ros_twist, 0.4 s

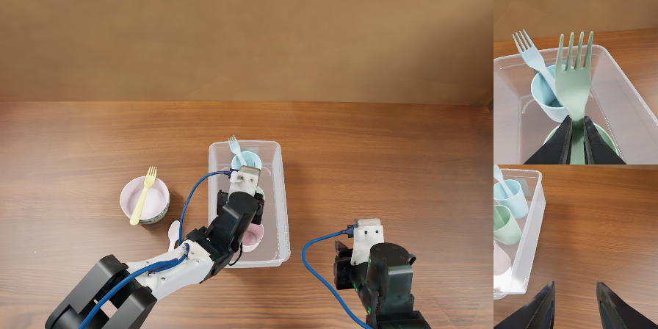R 254 -231 189, 76 5 -64, 7 -100 0, 38. L 416 -36 125, 86 -26 -44, -26 -96 7, 11. Camera 37 -8 933, 48 -2 -88, -1 -100 2

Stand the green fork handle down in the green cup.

right_twist: {linear: {x: 0.000, y: 0.000, z: 0.000}, angular: {x: 0.00, y: 0.00, z: 0.00}}
right_gripper: {position: 0.038}
left_twist: {linear: {x: 0.001, y: 0.003, z: -0.017}, angular: {x: 0.00, y: 0.00, z: 0.00}}
left_gripper: {position: 0.000}
